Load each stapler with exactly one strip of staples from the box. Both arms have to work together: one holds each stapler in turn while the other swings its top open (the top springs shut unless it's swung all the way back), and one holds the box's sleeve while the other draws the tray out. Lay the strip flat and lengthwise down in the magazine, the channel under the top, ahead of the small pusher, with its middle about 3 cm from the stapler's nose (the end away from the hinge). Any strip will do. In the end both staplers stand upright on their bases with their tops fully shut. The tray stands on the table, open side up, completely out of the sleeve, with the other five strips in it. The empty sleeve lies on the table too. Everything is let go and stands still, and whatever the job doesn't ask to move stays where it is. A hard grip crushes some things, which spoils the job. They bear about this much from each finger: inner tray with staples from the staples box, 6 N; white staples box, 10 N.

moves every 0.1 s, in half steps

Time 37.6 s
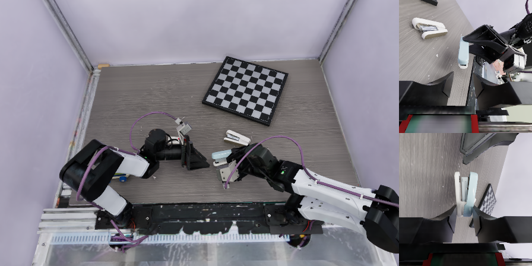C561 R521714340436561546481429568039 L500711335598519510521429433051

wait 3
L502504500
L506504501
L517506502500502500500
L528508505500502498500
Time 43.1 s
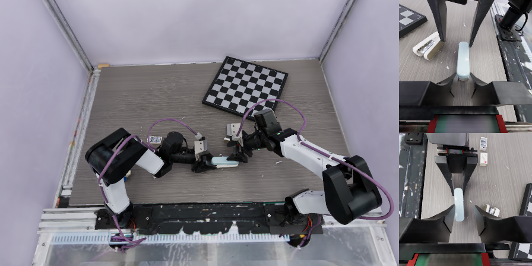C561 R516713344414551504502495600050 L508727338596528502504493400029

R499526463487494499500 L499540502515504502490
R501526463487494499500 L499522502510502500490
R501526463487494499500 L498516500506500501490
R503526462487494499500 L495516497
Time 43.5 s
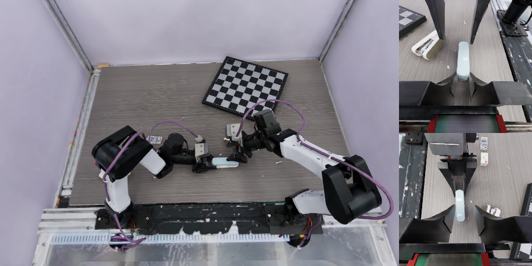C561 R516714342414551503502496600050 L508729339596527502503497400029

R502522467487494499500 L495516497
R501512477492496502500 L495516495
R499504486494496501500 L495516495
R500504490 L495516495
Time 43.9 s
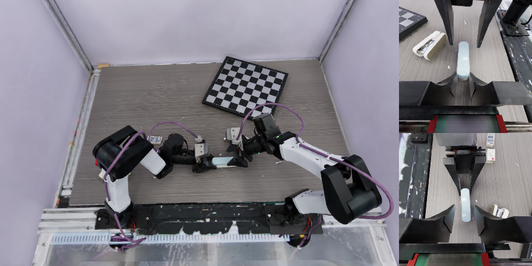C561 R517716339414551500500500600050 L509729339596527503503499400029

R499500496 L494516493
L494516493
L495516495
L495516495495500505490
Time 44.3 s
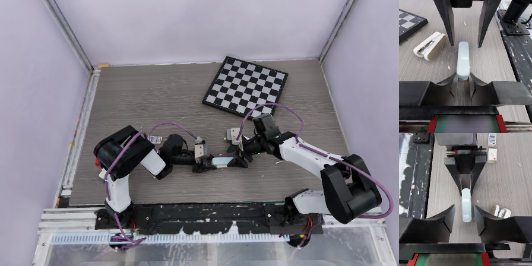C561 R517716338414551498499501600050 L509729339597526503502501400029

L495514495495500505490
R501498504 L495514495495500505490
R499496504 L495514495495500505490
R499496504 L495514495495500505490
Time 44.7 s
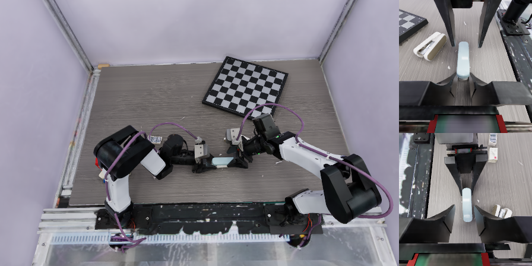C561 R517716338414551498499502600050 L509729339597526503502501400029

R499496504 L495514495495500505490
R499496504 L495514495495500505490
R499496504 L495514495495500505490
R499496504 L495514495495500505490
R499496504 L495514495495500505490
R499496504 L495514495495500505490
R499496504 L495514495495500505490
R499496504 L495514495493500506490
L495514495493500506490
L495514495493500506490
